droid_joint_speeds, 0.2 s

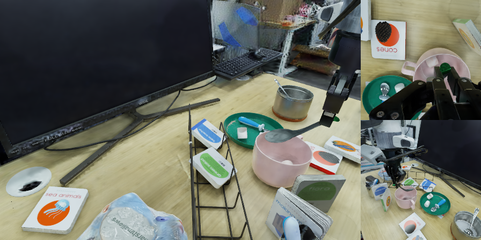R joints -4 -15 3 -150 2 135 -9, 416 -3 184, 0 0 -100, -11 99 0, 14. Camera 351 502 432, 57 -62 -54, -72 -69 3

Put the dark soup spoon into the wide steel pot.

[-0.15, 0.10, -0.15, 0.22, -0.07, -0.14, -0.18, 1.00]
